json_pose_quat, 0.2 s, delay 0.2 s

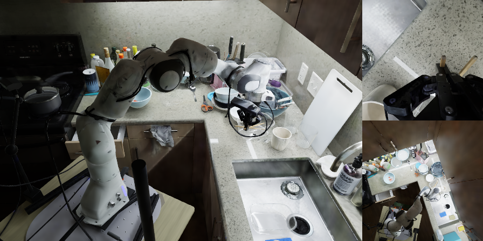R 540 -434 123, -8 1 -100, 29 96 -1, 4. Camera -475 -581 919, 71 35 -61, 45 -89 0
{"arm": {"position": [0.540, -0.434, 0.123], "rotation": [0.043, -0.147, -0.988, -0.001], "gripper": 0.004}}

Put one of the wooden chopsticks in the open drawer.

{"arm": {"position": [0.514, -0.421, 0.214], "rotation": [0.048, -0.146, -0.988, -0.008], "gripper": 0.000}}
